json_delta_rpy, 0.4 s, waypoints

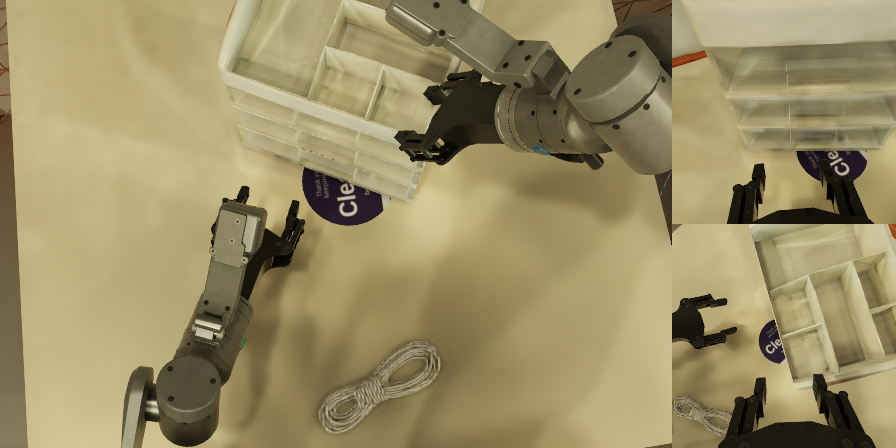R 451 -90 305, 38 39 -84, 71 -70 -1, 44. L 449 69 122, 81 -41 -43, -46 -89 -1, 51. Camera 182 45 1048, 24 -5 -97, -19 -98 0

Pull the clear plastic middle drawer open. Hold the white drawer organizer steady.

{"right": {"position": {"x": 3.0, "y": 4.7, "z": 3.8}, "rotation": {"roll": -1.0, "pitch": 0.6, "yaw": 1.6}, "grip": 0.58}, "left": {"position": {"x": -3.9, "y": -34.1, "z": -18.5}, "rotation": {"roll": 0.5, "pitch": 1.9, "yaw": -3.8}, "grip": 0.63}}
